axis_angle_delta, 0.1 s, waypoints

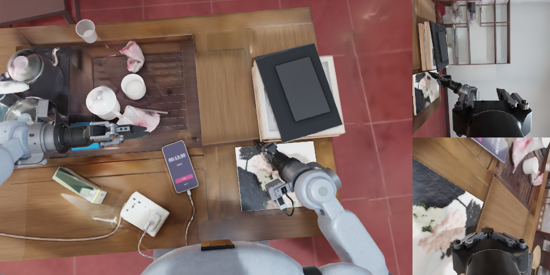R 376 -161 59, 59 32 -74, 65 35 67, 0. L 364 142 360, 0 -100 1, 0 1 100, 43. Camera 166 15 1139, 22 -2 -98, -8 -100 0

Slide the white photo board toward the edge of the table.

right position: 0.7 0.1 -1.2; rotation: -0.53 0.82 -0.22 2.2
left position: 0.0 0.0 0.0; rotation: 0.68 -0.43 -0.59 0.5; gripper: 4.4
